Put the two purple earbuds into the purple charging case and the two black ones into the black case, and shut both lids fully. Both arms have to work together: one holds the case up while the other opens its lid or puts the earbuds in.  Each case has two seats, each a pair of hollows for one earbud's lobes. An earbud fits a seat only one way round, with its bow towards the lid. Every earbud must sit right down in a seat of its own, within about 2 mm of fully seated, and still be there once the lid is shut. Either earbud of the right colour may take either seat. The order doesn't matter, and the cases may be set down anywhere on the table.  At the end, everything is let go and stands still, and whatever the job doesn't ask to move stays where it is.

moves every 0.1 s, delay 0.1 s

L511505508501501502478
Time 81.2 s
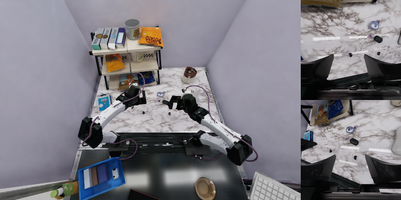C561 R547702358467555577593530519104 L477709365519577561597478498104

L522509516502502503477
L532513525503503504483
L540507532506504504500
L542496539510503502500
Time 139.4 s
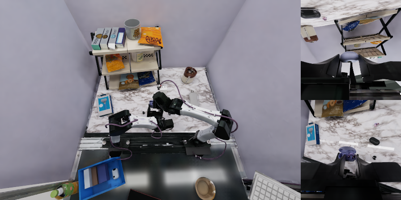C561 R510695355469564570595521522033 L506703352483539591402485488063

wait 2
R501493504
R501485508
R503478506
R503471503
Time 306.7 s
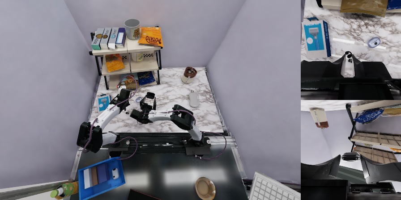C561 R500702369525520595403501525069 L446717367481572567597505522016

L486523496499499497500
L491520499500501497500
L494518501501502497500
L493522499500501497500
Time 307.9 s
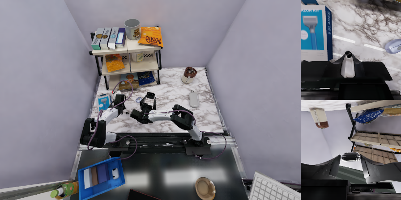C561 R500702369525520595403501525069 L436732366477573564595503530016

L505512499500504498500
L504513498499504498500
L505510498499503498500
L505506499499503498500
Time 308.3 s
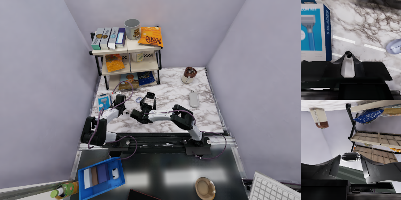C561 R500702369525520595403501525069 L436735366477573564595503530016

L505504499499503498500
L505503499499503498500
L505503498499503498500
L505503498499503498500
L504503498499503498500
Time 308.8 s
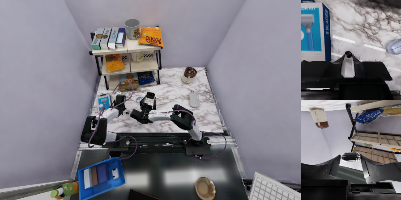C561 R500702369525520595403501525069 L436735366478573564595503530016

L503503498499503498500
L502502498
hold
hold
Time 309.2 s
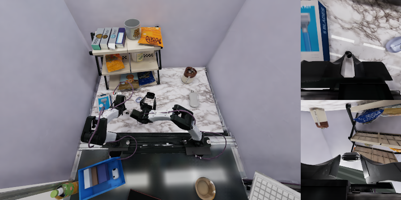C561 R500702369525520595403501525069 L437736366481574564596501527016

hold
hold
hold
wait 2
L499499500501499500530
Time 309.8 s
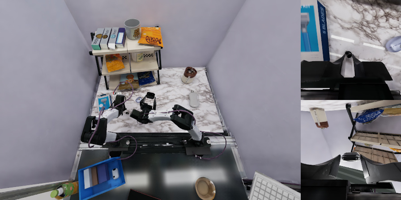C561 R500702369525520595403501525069 L437736366481574564596501527016

L499499500501499500530
L499499500501499500524
L500498501
L500498502
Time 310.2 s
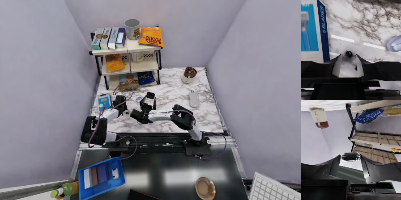C561 R500702369525520595403501525069 L437736365481575564596501527045

L500498502
hold
L500487499
L500476497
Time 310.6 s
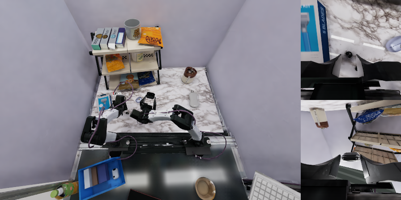C561 R500702369525520595403501525069 L437736366481574565596501527045

L501473496496503501500
L501474498492505502500
L502484500486510503500
L503494497481514503500
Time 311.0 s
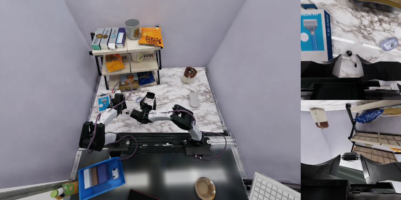C561 R500702369525520595403501525069 L437727366482574565597502525045

L503504495476517504500
L505508493474520504500
L506508494474521503500
L506507494474522502500
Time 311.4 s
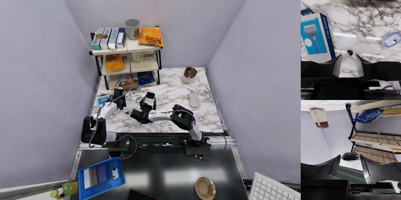C561 R500702369525520595403501525069 L437727367486584552599509511045

L505506494474522502500
L505506493474523502500
L506506492474523502500
L505506491473523502500
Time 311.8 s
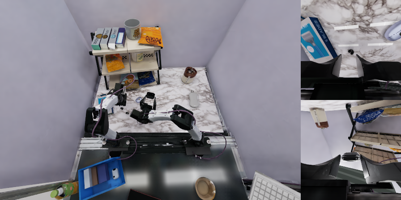C561 R500702369525520595403501525069 L437728369490592538599513493045

L505506491473522501500
L504506490473522501500
L504505489473521501500
L504504488473521501500
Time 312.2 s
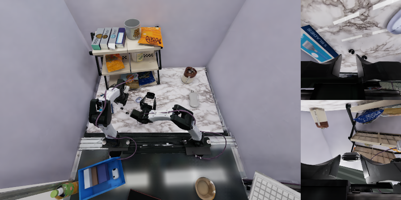C561 R500702369525520595403501525069 L438730370492598518595513470045

L504504487473521501500
L504503486473520501500
L504502485475518500500
L505501485477516500500
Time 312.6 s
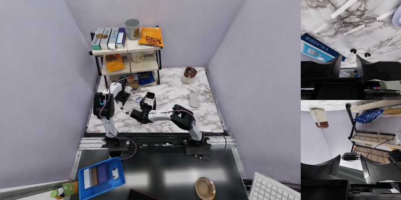C561 R500702369525520595403501525069 L437732372491600503589510456045

L506499485482512499500
L507498484486509498500
L506498485489506498500
L506498487491504498500
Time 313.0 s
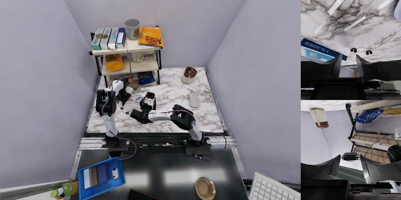C561 R500702369525520595403501525069 L437733371489599494584506447045

L506498489492503498500
L507498490492503498500
L506499490493502498500
L505500492494501498500
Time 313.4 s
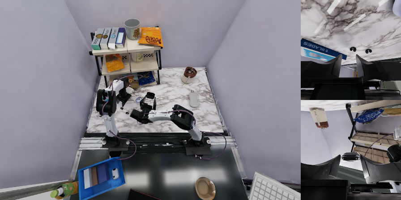C561 R500702369525520595403501525069 L438732370490599491583503444045

L502500493496500499500
L500499496
hold
hold
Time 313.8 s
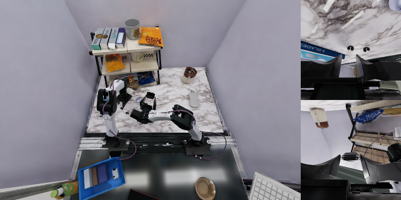C561 R500702369525520595403501525069 L439732368491599486583500444045

hold
hold
L500500502
hold
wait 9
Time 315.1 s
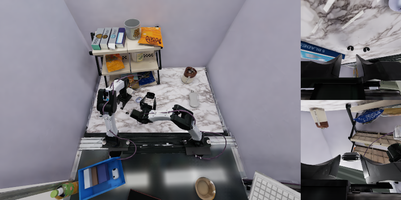C561 R500702369525520595403501525069 L439732368491599487583500444045

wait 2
L500506498500503500500
L500512497500505500500
L500517495500507500500
L500520491498507501500
L500519490498507501500
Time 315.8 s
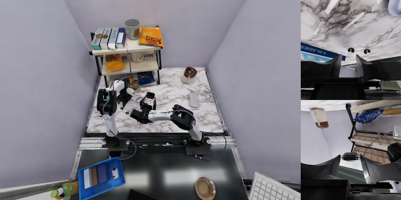C561 R500702369525520595403501525069 L439735368491599489581500442045

L499513493498506501500
L498513493498504501500
L497513493498503501500
L497516491497502501500
